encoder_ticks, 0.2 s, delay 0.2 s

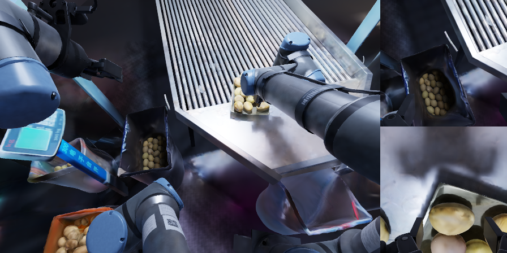R joints -74 -112 -103 -56 90 172, 594 -214 85, -1 0 -100, -41 91 0, 66. L joints -45 -53 -111 -85 70 41, 370 306 418, 46 -2 -89, -1 -100 2, 87. Camera 67 -1 755, 47 14 -87, 16 -98 -7
1211,779,880,1405,3070,4001,66,1536,1440,780,1077,2848,2510,87

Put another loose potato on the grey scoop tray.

1211,798,901,1368,3069,3818,66,1536,1440,780,1077,2848,2510,88
